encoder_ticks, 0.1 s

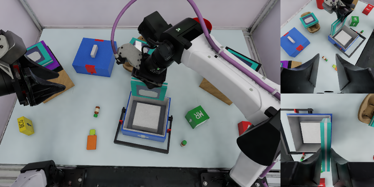R joints 39 110 108 -69 -17 -38, 299 -21 193, 7 43 -90, 99 -16 0, 20. L joints 9 58 75 -62 56 40, 223 219 334, 53 -76 -38, -82 -58 0, 40. Camera 0 -2 707, 45 2 -89, 2 -100 -1
2493,3296,3281,1267,1858,1617,20,2155,2706,2904,1338,2690,2498,40

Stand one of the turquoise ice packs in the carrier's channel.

2493,3295,3268,1284,1862,1616,0,2155,2706,2904,1338,2690,2498,40
